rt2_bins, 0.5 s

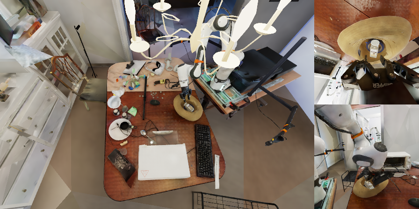R 407 36 142, 1 55 -84, -98 -18 -12, 54. Camera 991 578 1195, -24 -49 -84, -90 43 0

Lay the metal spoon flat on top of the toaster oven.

0 128 128 128 127 129 127 101
